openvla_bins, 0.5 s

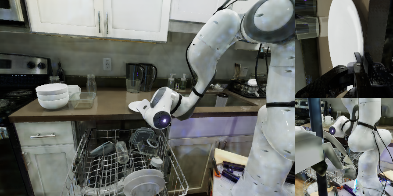R -9 89 871, -19 2 98, 0 100 -2, 6. Camera 390, 6 -94 -33

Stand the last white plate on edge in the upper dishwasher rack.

133 103 101 114 129 125 0
